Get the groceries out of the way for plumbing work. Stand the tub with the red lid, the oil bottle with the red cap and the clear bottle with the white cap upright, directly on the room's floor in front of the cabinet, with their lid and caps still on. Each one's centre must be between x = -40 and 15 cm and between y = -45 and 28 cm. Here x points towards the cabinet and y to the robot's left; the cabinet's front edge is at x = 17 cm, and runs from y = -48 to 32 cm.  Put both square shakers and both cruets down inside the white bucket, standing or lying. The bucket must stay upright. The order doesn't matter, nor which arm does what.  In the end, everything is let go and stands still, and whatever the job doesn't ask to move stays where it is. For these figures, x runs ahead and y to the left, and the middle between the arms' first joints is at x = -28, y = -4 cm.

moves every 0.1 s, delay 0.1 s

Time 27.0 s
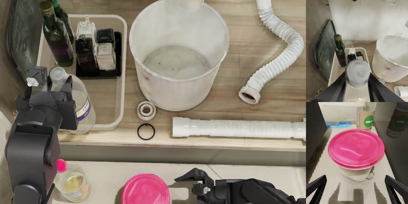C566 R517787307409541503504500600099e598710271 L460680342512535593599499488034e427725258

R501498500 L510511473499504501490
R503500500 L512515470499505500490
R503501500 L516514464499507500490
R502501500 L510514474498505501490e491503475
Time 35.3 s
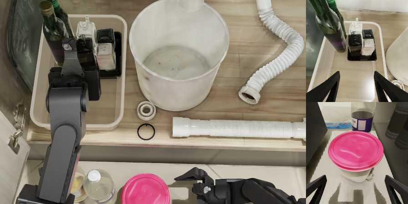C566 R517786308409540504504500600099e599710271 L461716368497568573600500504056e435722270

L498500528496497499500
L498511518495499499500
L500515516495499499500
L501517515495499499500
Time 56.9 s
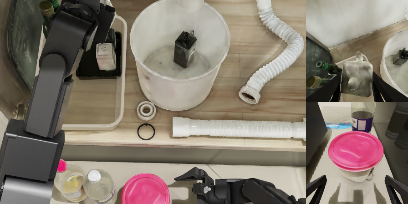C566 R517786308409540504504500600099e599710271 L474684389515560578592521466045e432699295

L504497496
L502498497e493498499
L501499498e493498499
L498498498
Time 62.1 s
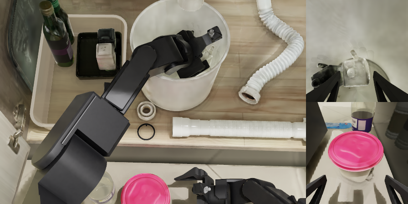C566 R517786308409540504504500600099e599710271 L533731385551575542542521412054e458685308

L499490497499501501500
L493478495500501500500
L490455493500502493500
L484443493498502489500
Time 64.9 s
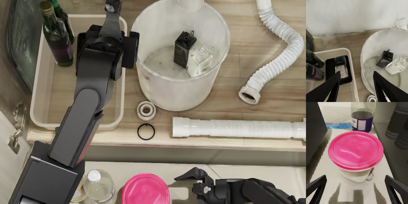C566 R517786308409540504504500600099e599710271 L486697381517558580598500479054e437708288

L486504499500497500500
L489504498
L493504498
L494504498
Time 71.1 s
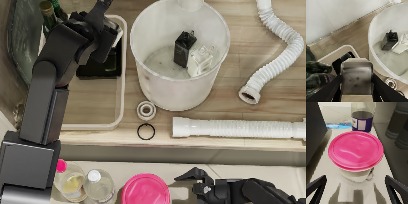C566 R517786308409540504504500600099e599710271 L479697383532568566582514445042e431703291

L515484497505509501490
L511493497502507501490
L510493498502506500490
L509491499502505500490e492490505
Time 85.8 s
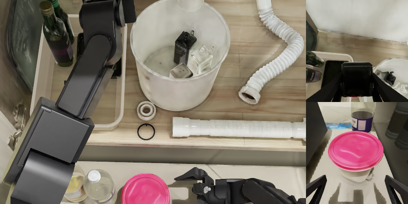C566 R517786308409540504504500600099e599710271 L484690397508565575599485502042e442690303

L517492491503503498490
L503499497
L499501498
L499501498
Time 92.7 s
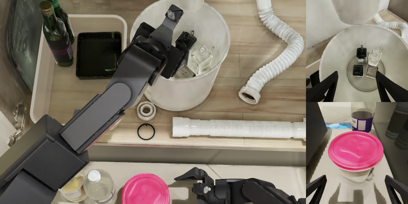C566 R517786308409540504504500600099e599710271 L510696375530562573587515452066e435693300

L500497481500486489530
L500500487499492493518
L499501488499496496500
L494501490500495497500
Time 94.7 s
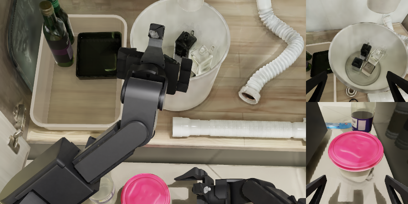C566 R517786308409540504504500600099e599710271 L506695365516557580598500480099e439702295

hold
hold
hold
hold
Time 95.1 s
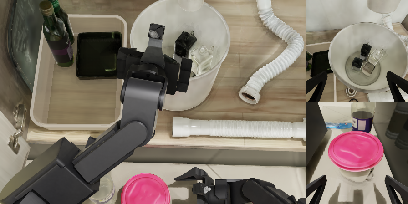C566 R517786308409540504504500600099e599710271 L506695365516557580598500480099e439702295

hold
hold
hold
hold
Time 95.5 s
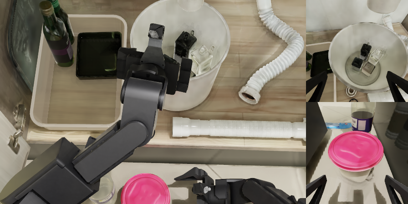C566 R517786308409540504504500600099e599710271 L506695365516557580598500480099e439702295

hold
hold
hold
hold
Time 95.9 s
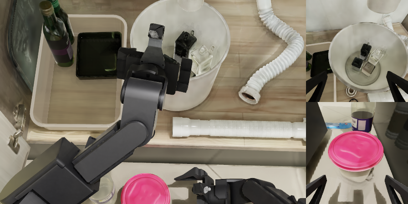C566 R517786308409540504504500600099e599710271 L506695365516557580598500480099e439702295

done
